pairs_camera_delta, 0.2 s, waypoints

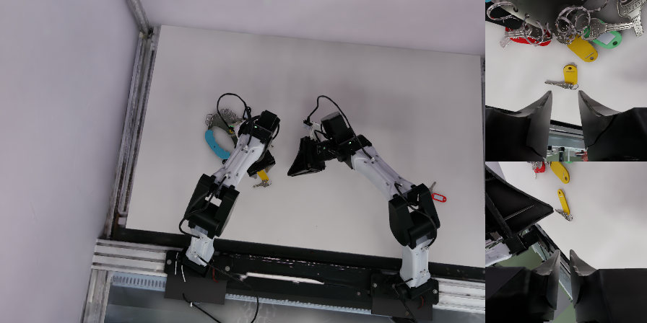R 155 27 1327, -77 22 60, 63 15 76, 9. L 51 28 1350, -1 26 97, 88 -46 13, 33. Camera 1369, 0 -23 -97

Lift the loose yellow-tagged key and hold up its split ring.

R: position x=-1 y=+1 z=+0 rotation rx=+0.0 ry=+0.0 rz=-0.1 grip=-1 | L: position x=+4 y=+2 z=+10 rotation rx=+0.4 ry=-0.3 rz=-1.7 grip=+1
